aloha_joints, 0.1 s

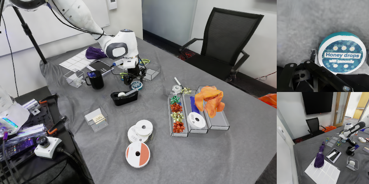R joints 10 50 -18 -100 11 149 76, 649 -99 11, 0 -14 -99, 100 2 0, 85. Camera 268 -724 632, 39 62 -68, 82 -57 -6
[0.181, 0.875, -0.315, -1.742, 0.200, 2.597, 1.330, 0.96]

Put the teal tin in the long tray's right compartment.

[0.189, 0.876, -0.322, -1.739, 0.194, 2.589, 1.338, 0.51]
